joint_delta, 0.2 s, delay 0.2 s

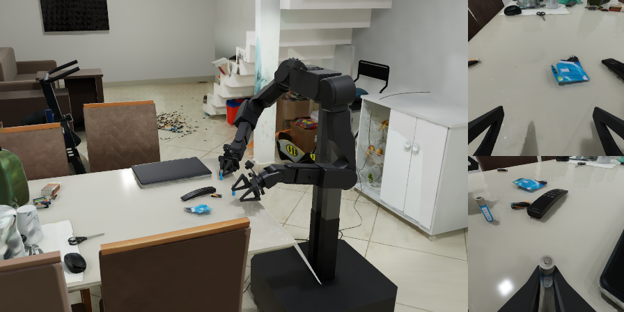R joints -24 46 72 -96 -44 -8 -5, 389 -122 30, 66 66 -35, 71 -70 0, 13. L joints -5 -4 1 105 5 -1 -33, 435 216 82, 92 -4 -40, -4 -100 0, 99. Camera 994 1682 813, -33 -88 -34, -94 35 0

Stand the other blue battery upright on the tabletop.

R498499500502499502500518
